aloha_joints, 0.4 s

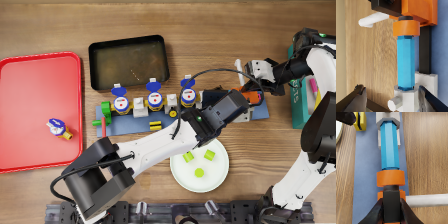R joints -12 117 91 -75 -38 -108, 361 -216 117, -3 64 -77, 100 6 1, 15. L joints -58 106 73 -15 -25 46, 320 -115 136, 68 -28 -68, -72 -8 -69, 50. Camera 24 35 906, 31 0 -95, -1 -100 0
[-1.005, 1.850, 1.265, -0.257, -0.431, 0.808, 0.53, -0.210, 2.044, 1.584, -1.301, -0.659, -1.888, 0.16]

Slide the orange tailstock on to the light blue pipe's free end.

[-0.888, 1.627, 1.187, -0.356, -0.359, 0.878, 0.53, -0.210, 2.043, 1.584, -1.300, -0.659, -1.887, 0.02]
